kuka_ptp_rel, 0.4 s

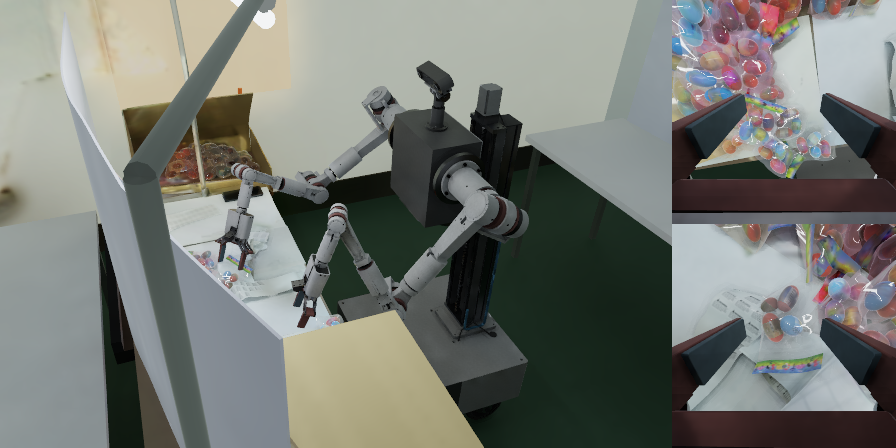R joints 147 -92 -101 -66 21 98 -23, 719 -124 73, 35 28 -90, 64 -77 1, 78. L joints -122 -98 113 -119 0 132 -16, 597 286 166, 34 -5 -94, -15 -99 0, 78. Torso joints 453. Base. Camera 907 1477 1320, -28 -78 -56, -94 33 0

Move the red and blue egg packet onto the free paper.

R: PTP_REL {A1 -0.34, A2 -0.41, A3 0.53, A4 0.32, A5 -0.49, A6 -0.45, A7 -0.39}
